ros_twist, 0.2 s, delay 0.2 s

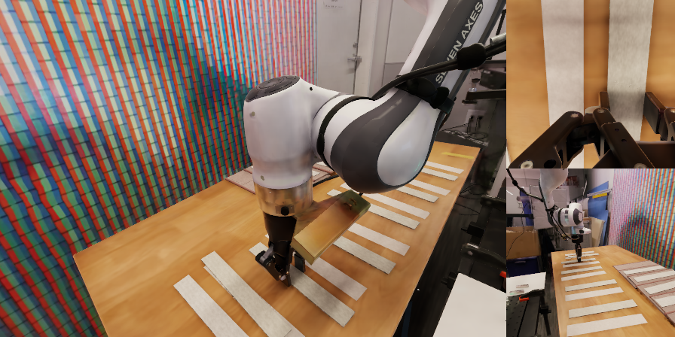R 414 424 14, -1 -8 -100, 0 100 -8, 33. Camera 187 673 396, 71 -56 -43, -65 -76 -9

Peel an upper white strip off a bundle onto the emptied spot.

twist: {linear: {x: 0.001, y: -0.002, z: -0.001}, angular: {x: 0.00, y: 0.00, z: 0.00}}
gripper: {position: 0.000}
